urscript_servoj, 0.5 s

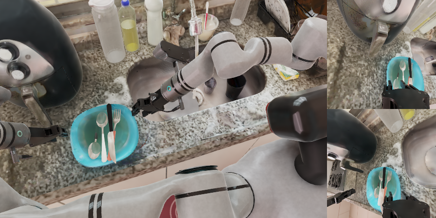R joints 105 109 -119 -63 -110 -65 270, 316 262 273, 21 57 -79, 0 -81 -59, 34. L joints -12 -42 81 47 74 98 -154, 307 505 282, 32 -29 -90, 0 -95 30, 33. Camera -38 304 869, 49 -16 -86, -31 -95 0
servoj([1.8365, 1.9040, -2.0801, -1.1031, -1.9137, -1.1312, 4.7092]) # right
rq_move(122) # right
servoj([-0.2131, -0.7403, 1.4149, 0.8280, 1.2959, 1.7082, -2.6846]) # left
rq_move(123) # left

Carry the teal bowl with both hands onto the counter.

halt
